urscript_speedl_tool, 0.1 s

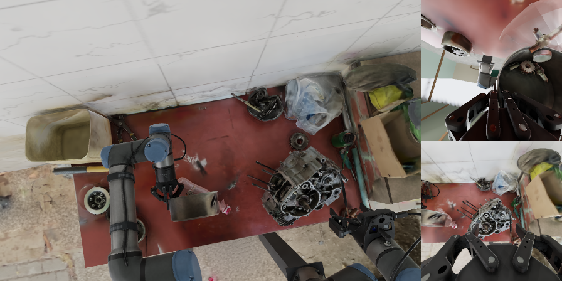R 409 924 -122, -9 88 46, 99 1 17, 88. L -158 1182 -150, 8 35 -93, 97 19 16, 8. Camera 1343, 0 100 9, 100 0 0

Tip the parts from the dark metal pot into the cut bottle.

speedl(in_tool([0.000, 0.000, 0.000, 0.00, 0.00, 0.00]), a=5) # right
rq_move(0) # right
speedl(in_tool([0.010, 0.006, -0.013, 0.03, -0.11, 0.02]), a=5) # left
rq_move(255) # left
